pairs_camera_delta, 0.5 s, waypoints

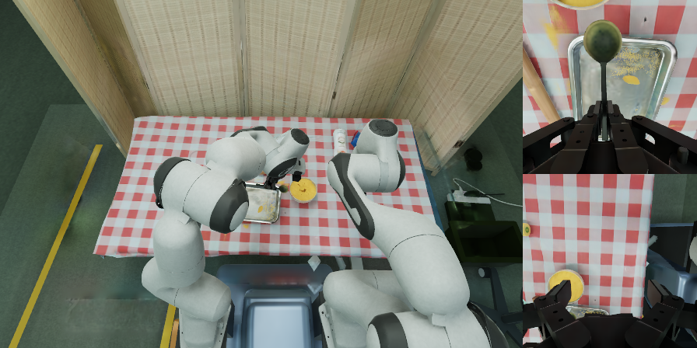R 298 53 1070, 0 51 86, 0 86 -51, 85. L 24 41 1295, -30 49 81, -4 85 -53, 5. Camera 1256, 0 -51 -86

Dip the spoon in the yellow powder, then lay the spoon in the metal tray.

R: position x=+0 y=+0 z=+1 rotation rx=-0.1 ry=+0.1 rz=+0.1 | L: position x=-73 y=+39 z=+14 rotation rx=+0.3 ry=+12.7 rz=-6.1 grip=-5
